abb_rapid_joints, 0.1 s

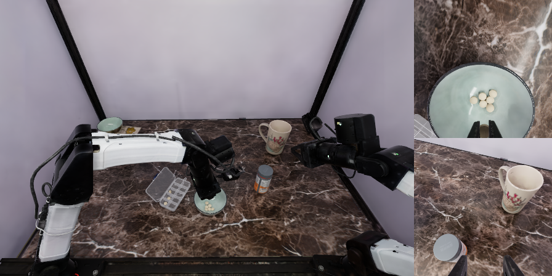R joints 25 49 43 -28 0 0, 278 -291 218, 76 31 -57, 37 -93 -1, 37. L joints -64 122 102 -60 0 5, 201 -6 84, 7 -17 -98, -93 -36 0, 10. Camera -176 -1 655, 76 0 -65, 0 -100 -1
T_ROB_R: MoveAbsJ [24.9,48.7,42.9,-28.4,0.0,0.0], vmax, fine, tool0;
T_ROB_R: g_MoveTo 37.0;
T_ROB_L: MoveAbsJ [-64.0,121.5,102.0,-59.9,0.0,5.3], vmax, fine, tool0;
T_ROB_L: g_MoveTo 10.3;

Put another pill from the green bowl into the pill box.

T_ROB_R: g_MoveTo 36.2;
T_ROB_L: MoveAbsJ [-63.8,120.2,103.6,-60.2,0.5,6.4], vmax, fine, tool0;
T_ROB_L: g_MoveTo 6.9;
